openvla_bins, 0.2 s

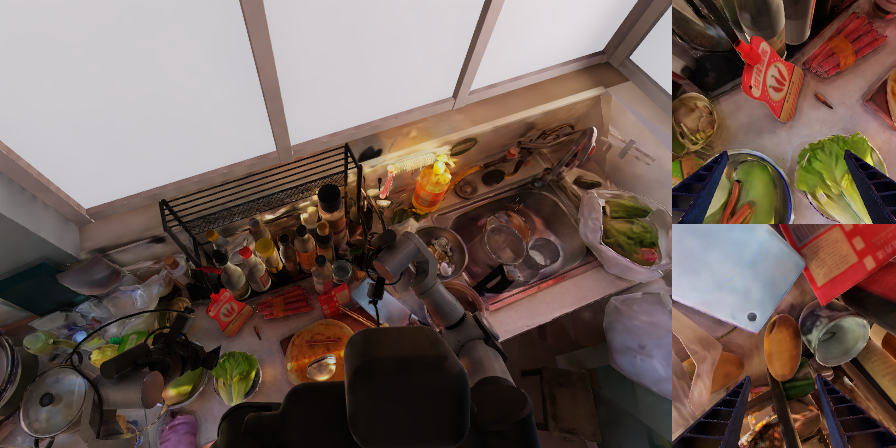R 93 138 1165, -22 29 93, -97 -18 -17, 57. L -356 307 974, 19 -8 98, 94 31 -15, 103. Camera 1202, -2 -46 -89

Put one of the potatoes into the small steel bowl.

126 125 137 112 134 139 142 128 128 128 128 128 128 255
